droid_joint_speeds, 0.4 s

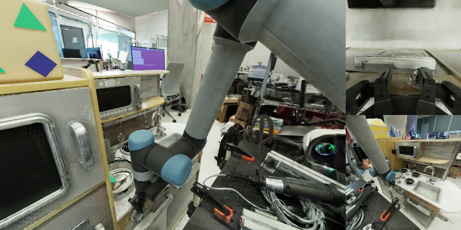R joints -176 -37 112 -165 -93 182, 528 162 -23, 0 -6 -100, -5 100 -6, 46. Camera 229 398 484, 59 -72 -36, -76 -65 4

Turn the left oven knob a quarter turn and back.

[-0.03, 0.03, 0.00, -0.03, 0.00, -0.03, 0.46]
